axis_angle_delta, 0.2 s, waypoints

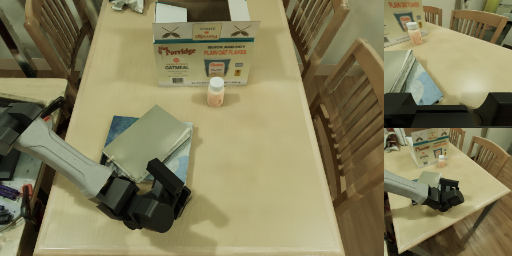R 553 -127 11, 65 64 -41, 70 -71 0, 50. Camera 574 -486 825, 1 57 -82, 100 -1 0

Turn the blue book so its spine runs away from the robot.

position: 0.9 2.6 0.3; rotation: 0.69 -0.03 0.72 3.0; gripper: 4.9
